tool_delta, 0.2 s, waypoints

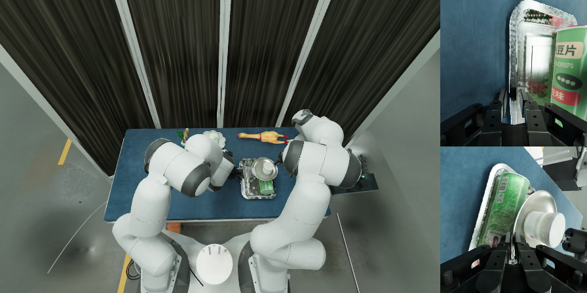R 329 1054 619, -63 72 -29, -66 -70 -28, 5. L 134 1157 588, 61 79 2, 79 -61 3, 19. Camera 1185, 2 82 57, 100 -2 0

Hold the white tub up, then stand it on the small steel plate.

R499502502500500500496 L499495473499501505501
